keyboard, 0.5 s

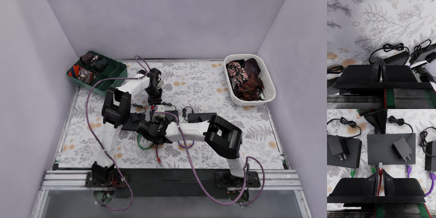R -45 910 431, -4 68 73, 100 1 4, 11. L -41 934 569, 32 95 -3, 94 -32 -10, 0. Camera 950, -2 85 52, 100 2 0

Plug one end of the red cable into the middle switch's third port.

R> d2 f12 s3 k1 l1 x11
